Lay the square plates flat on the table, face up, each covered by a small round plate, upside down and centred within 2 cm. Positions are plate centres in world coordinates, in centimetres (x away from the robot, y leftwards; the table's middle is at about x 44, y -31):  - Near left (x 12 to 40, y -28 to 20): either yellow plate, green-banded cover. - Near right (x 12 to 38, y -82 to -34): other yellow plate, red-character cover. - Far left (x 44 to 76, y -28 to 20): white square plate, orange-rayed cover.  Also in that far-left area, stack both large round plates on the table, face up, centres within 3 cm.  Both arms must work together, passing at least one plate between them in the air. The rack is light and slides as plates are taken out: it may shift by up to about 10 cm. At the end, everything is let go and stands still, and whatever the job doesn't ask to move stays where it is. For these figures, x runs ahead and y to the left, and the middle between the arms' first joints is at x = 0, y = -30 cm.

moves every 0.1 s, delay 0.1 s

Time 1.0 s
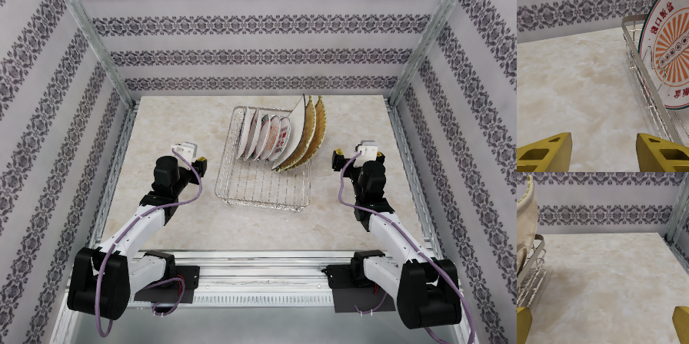C560 R582692382509524597600497492093 L456699383530541586594501466036

L541483493501517499491
L544485498502517499491
L537486501503514499495
L534491506503512499500
L530491509504510498500
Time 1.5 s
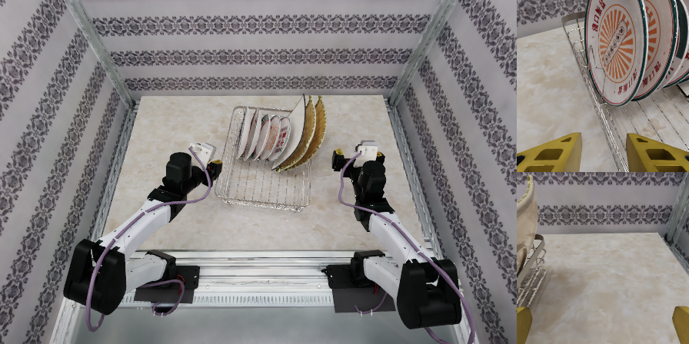C560 R582692382509524597600497492093 L470700380545545577587499450027

L531488512506510498500
L524481512508508497500
L520478513509506497500
L518478514510505496500
L518480515509504497500
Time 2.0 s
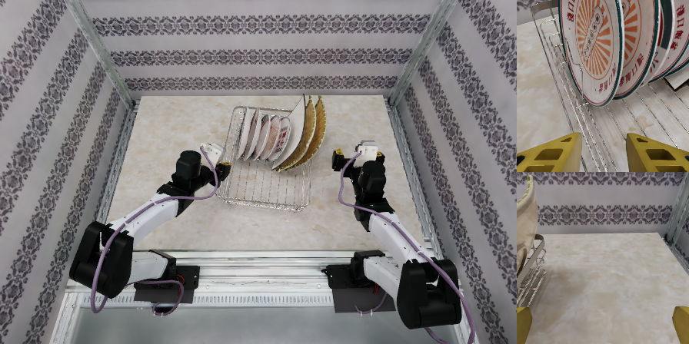C560 R582692382509524597600497492093 L476703382550547573583498444027

L517482513508504497500
L516480513509504497500
L513478512509503497500
L513479512509503497500
L513480513508503497500
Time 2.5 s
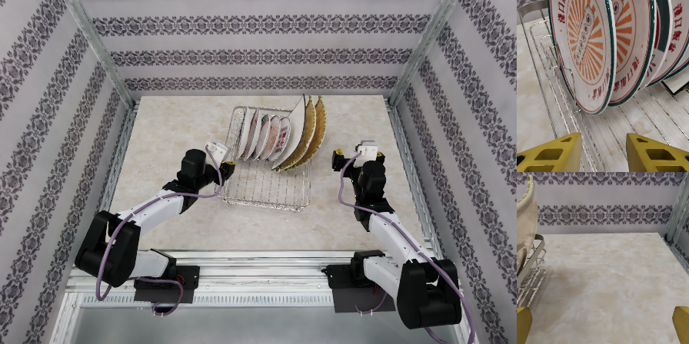C560 R582692382509524597600497492093 L479705383551547572582498442027

L513481513508503497500
L511480511508502497500
L510478509508502497500
L509477508508502497500
L508478508508502497500
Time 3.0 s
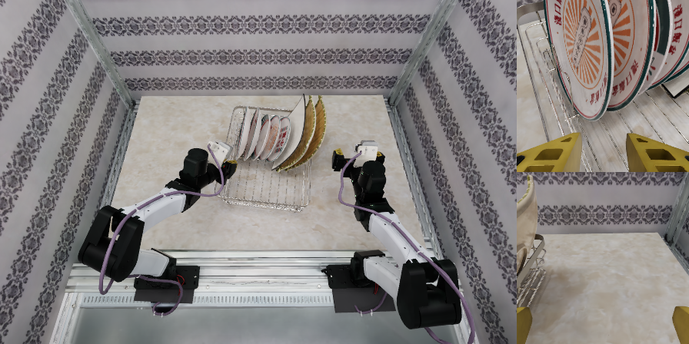C560 R582692382509524597600497492093 L481706385552546572581499442027

L508478508507502497500
L507479508507502497500
L506482507506502497500
L505489503504502498500
L503496501
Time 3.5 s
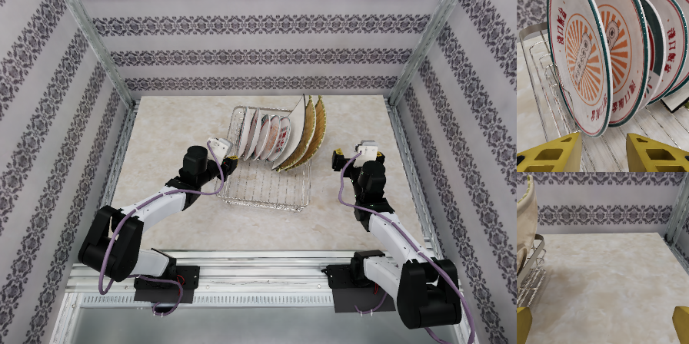C560 R582692382509524597600497492093 L482701387554540574581500441027

hold
hold
hold
hold
L502500504
L504499508
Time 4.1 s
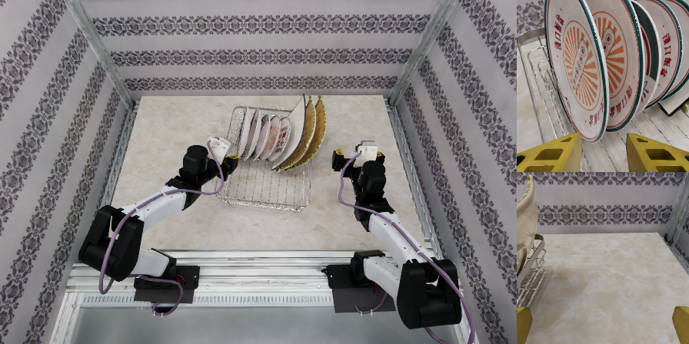C560 R582692382509524597600497492093 L483700387555540573580500440027

L507498512
L508498513
L506499508
L502501504
L499503500
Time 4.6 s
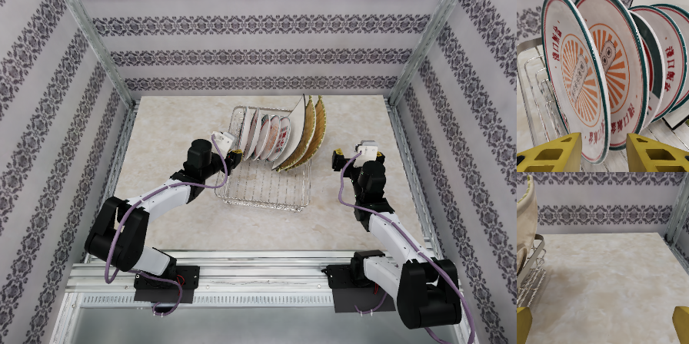C560 R582692382509524597600497492093 L486699391556539573579500439027

L498503500
L498503500
L498503500
L502506505
L505508511
L510510519
L512509524
L509503518
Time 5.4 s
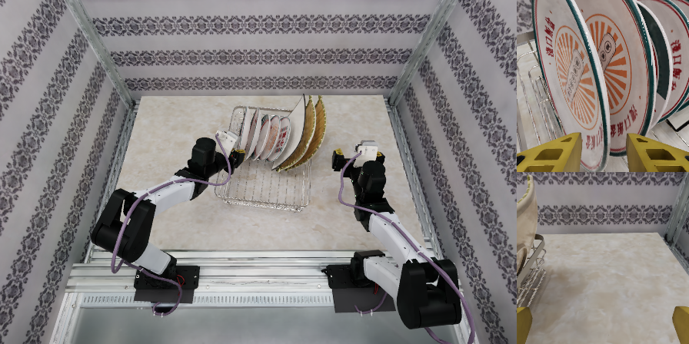C560 R582692382509524597600497492093 L489704395556542571579499439027

L504499511502498499500
L499494503502497497486
L497492501502497495486
L496493500501497493480
L495495497500497492487
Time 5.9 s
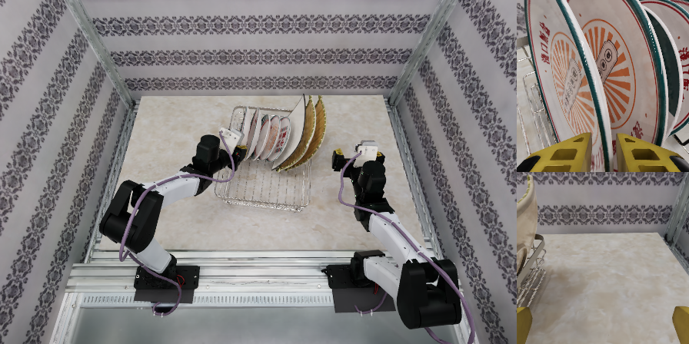C560 R582692382509524597600497492093 L491703397557539572579497439004

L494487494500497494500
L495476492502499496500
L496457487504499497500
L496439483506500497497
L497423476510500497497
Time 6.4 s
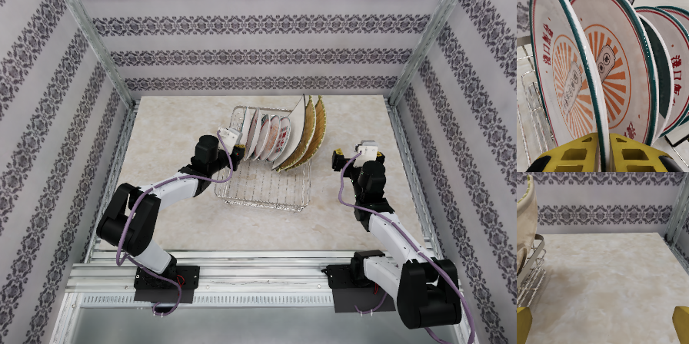C560 R582692382509524597600497492093 L490700394558540571579494439004

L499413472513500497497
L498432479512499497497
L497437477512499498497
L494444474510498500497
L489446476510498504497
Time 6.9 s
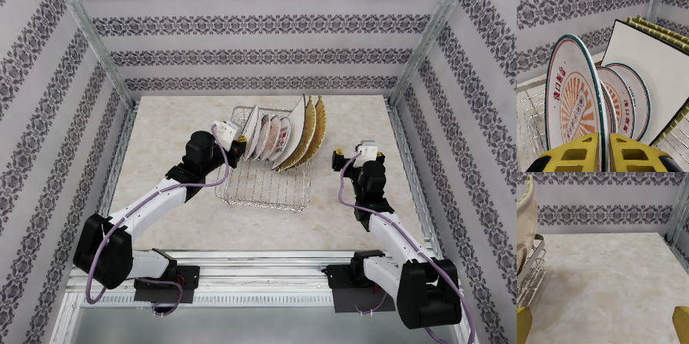C560 R582692382509524597600497492093 L492676385562528573577497436000

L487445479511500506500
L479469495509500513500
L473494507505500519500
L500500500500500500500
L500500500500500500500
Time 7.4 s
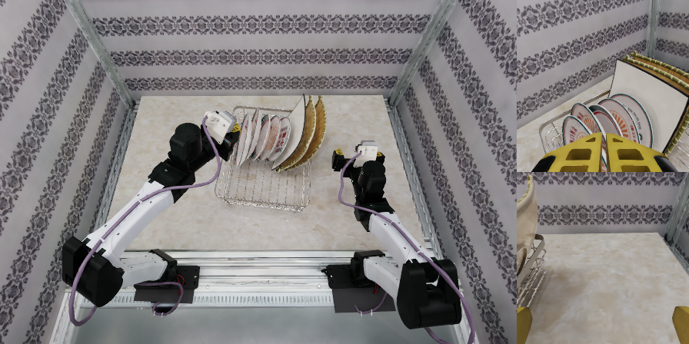C560 R582692382509524597600497492093 L488657384560520577576513437000

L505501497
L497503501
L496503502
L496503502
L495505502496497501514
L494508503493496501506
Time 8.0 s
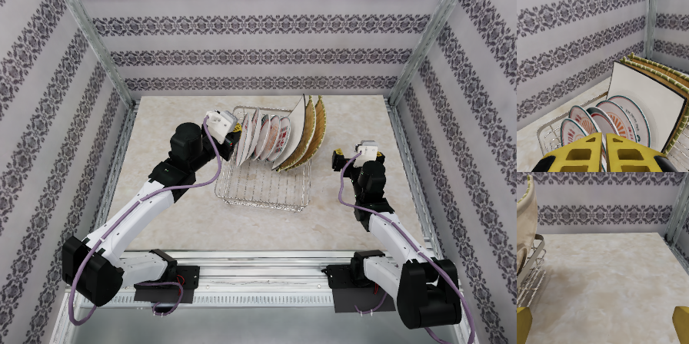C560 R582692382509524597600497492093 L491657382563519575575512435003

L492512503486494502506
L489516504480492503500
L487519503475490504507
L485525502472489505500
L483531501470488506507
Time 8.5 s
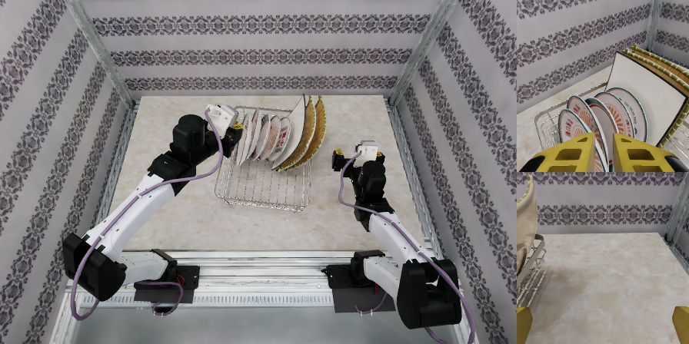C560 R582692382509524597600497492093 L491657384559532574578503437011

L481534500469488507505
L481535499468488507507
L481535497469488507505
L484537497470488507507
L486540497470489507505
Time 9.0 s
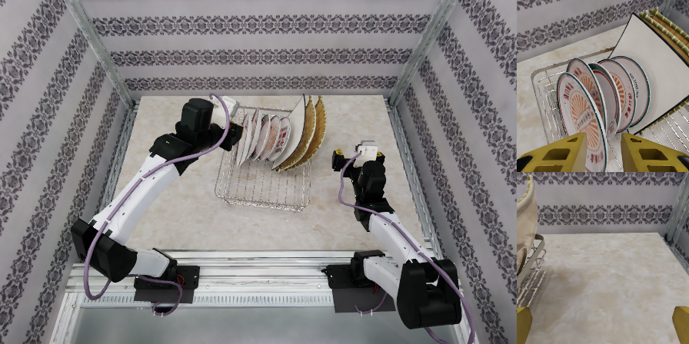C560 R582692382509524597600497492093 L488664386549557566584490447022

L490542499472490507500
L491541499475490507500
L492536497480492506500
L493529496484493505500
L494522496487494504500
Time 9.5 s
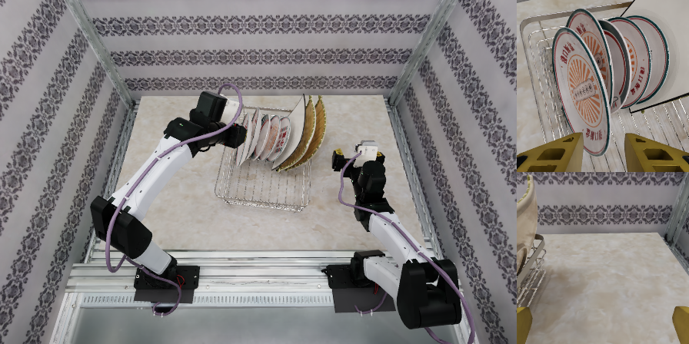C560 R582692382509524597600497492093 L489676389541574553588483456025

L495518497490494503500
L495516497491495503500
L495516496491495504500
L495514496492496504500
L496514496492497504500
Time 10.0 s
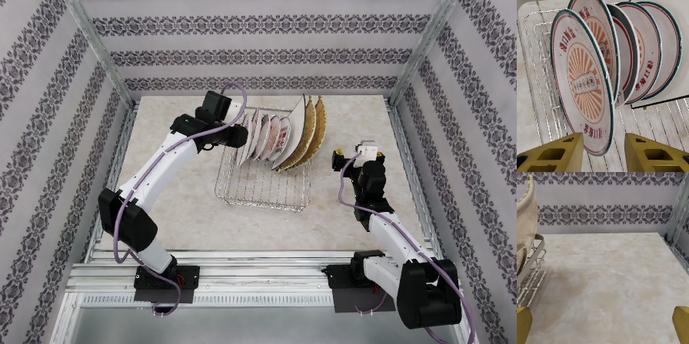C560 R582692382509524597600497492093 L490680390538578550590481461025

L495514496492497504500
L496513495493497503500
L495511494494497503500
L494509493494497503500
L494509493495498503500
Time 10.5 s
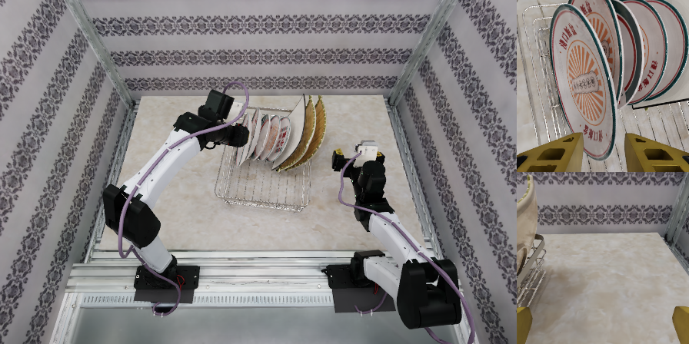C560 R582692382509524597600497492093 L490681391538579549590480462025

L494509493495498503500
L494509493495498503500
L494508494495498503500
L495507496496498503500
L497504498498499502500
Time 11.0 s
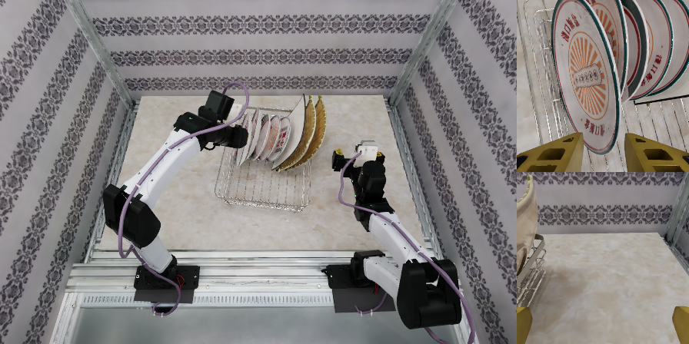C560 R582692382509524597600497492093 L489683389535582546591481464025

hold
L500498500
L501497501
L501497501
L500497501
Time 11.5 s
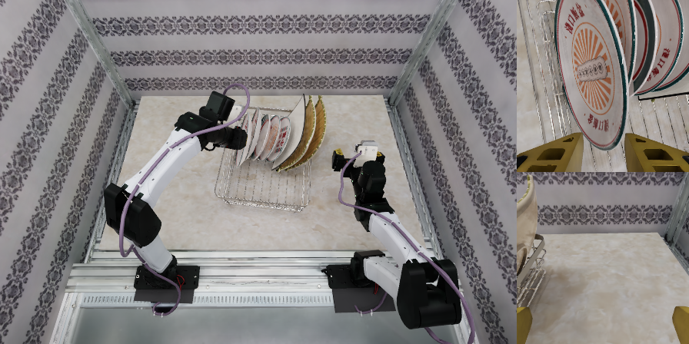C560 R582692382509524597600497492093 L488684389534583545592482465025

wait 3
L504500501
L508500502
L512501503
L516503504
L512505503
L507504503
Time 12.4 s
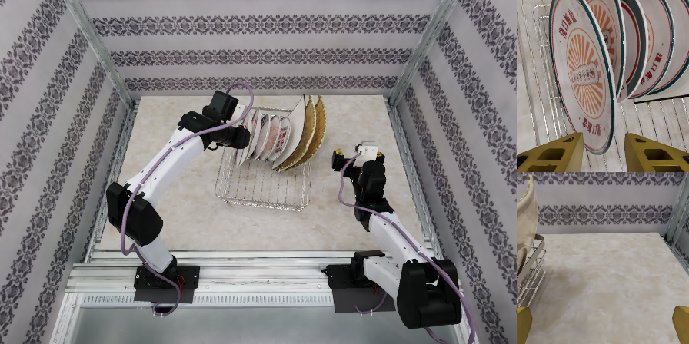C560 R582692382509524597600497492093 L491684389534582545592482465025

L503502503
L503501503
L503501503
L503501502
L505507506
L507511509
L507513510
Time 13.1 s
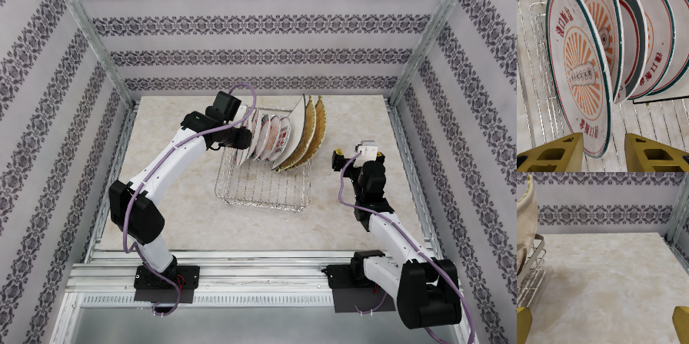C560 R582692382509524597600497492093 L492686390533583545592482465025

L505513509
L504511507
L502512506
L502514506
L501517506
